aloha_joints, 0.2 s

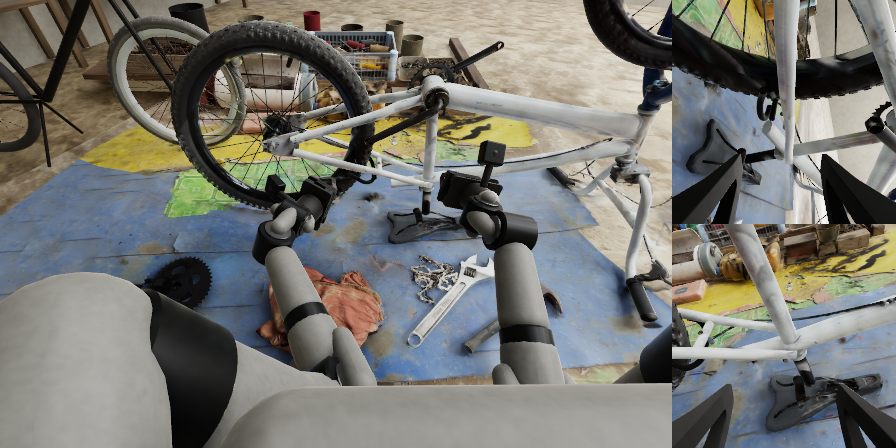R joints 8 -1 5 -113 10 34 -2, 648 -209 321, 95 3 -31, -4 -97 -22, 64. L joints 10 -30 17 -101 38 48 -4, 656 82 294, 90 -37 -23, 11 -33 94, 49. Torso joints 49. Base. Camera 63 58 786, 70 1 -72, 0 -100 -1
[0.175, -0.523, 0.300, -1.768, 0.660, 0.831, -0.062, 0.55, 0.146, -0.010, 0.090, -1.971, 0.180, 0.596, -0.028, 0.72, 0.049, 0.000, 0.000, 0.000]

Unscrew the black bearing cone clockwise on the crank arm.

[0.186, -0.573, 0.298, -1.733, 0.774, 0.788, -0.054, 0.55, 0.135, -0.040, 0.090, -1.972, 0.191, 0.568, -0.024, 0.73, 0.049, 0.000, 0.000, 0.000]
